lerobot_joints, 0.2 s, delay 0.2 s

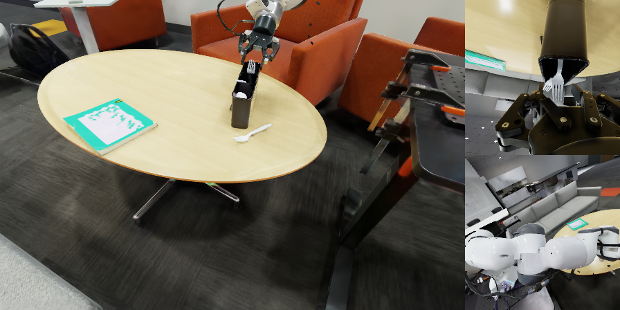R joints -46 87 37 -57 7 102 -140, 631 -85 137, -8 84 -54, -97 -19 -15, 60. Camera 354 616 443, 31 -65 -70, -89 -45 2
{"j1.pos": -46.1, "j2.pos": 86.8, "j3.pos": 37.2, "j4.pos": -56.7, "j5.pos": 7.1, "j6.pos": 102.2, "j7.pos": -139.9, "grip.pos": 69}

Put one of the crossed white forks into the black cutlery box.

{"j1.pos": -47.1, "j2.pos": 81.4, "j3.pos": 35.5, "j4.pos": -53.8, "j5.pos": 9.6, "j6.pos": 94.2, "j7.pos": -138.8, "grip.pos": 100}
